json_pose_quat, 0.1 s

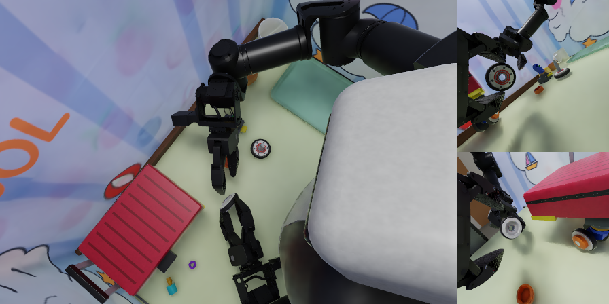R 231 41 149, -53 60 -60, 9 -67 -74, 87. L 204 73 120, 78 -60 -15, 24 52 -82, 67. Camera 200 85 871, 12 -17 -98, -82 -58 0
{"right": {"position": [0.231, 0.041, 0.149], "rotation": [0.378, -0.883, -0.149, 0.234], "gripper": 0.087}, "left": {"position": [0.204, 0.073, 0.120], "rotation": [0.445, -0.122, 0.749, -0.475], "gripper": 0.067}}

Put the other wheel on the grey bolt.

{"right": {"rotation": [0.379, -0.883, -0.148, 0.235], "gripper": 0.088}, "left": {"position": [0.208, 0.069, 0.122], "rotation": [0.465, -0.097, 0.740, -0.477], "gripper": 0.052}}
